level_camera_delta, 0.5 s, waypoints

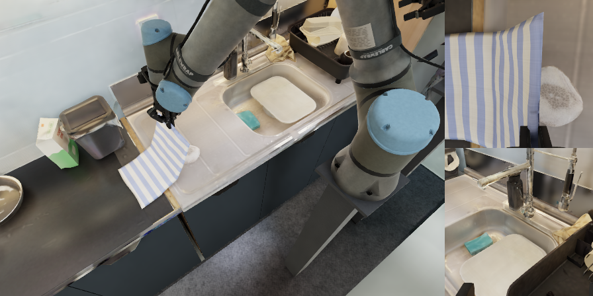R 593 479 914, -87 47 17, 19 0 98, 88. L -211 628 568, -10 99 -8, 78 13 61, 9. Camera 800, -5 80 59, 100 6 0

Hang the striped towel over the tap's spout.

R500500500500500500500 L640491616491508512491
